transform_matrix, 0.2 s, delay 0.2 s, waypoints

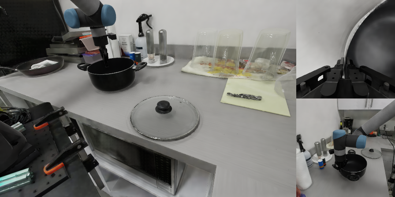R 606 167 81, -1 0 -100, -57 -82 0, 4. Camera 0 -468 350, 72 44 -54, 47 -88 -9
matrix: 0.819 -0.573 -0.007 0.606 -0.573 -0.820 0.003 0.167 -0.008 0.001 -1.000 0.081; gripper: 0.004

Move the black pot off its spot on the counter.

matrix: 0.817 -0.577 -0.005 0.606 -0.577 -0.817 -0.002 0.167 -0.003 0.005 -1.000 0.161; gripper: 0.000
